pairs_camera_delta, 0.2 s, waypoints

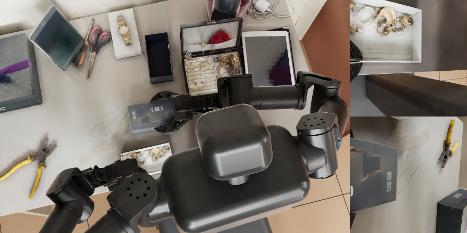R -80 -1 1516, -87 21 44, -15 -98 16, 88. L -108 195 1473, 60 7 80, 22 94 -25, 2. Camera 1497, 0 -26 -97

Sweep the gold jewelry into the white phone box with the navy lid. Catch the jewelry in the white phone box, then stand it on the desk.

R: position x=+1 y=+0 z=+0 rotation rx=+0.1 ry=+0.1 rz=+0.1 grip=+6 | L: position x=+0 y=+0 z=+0 rotation rx=-0.1 ry=+0.0 rz=-0.1 grip=+24
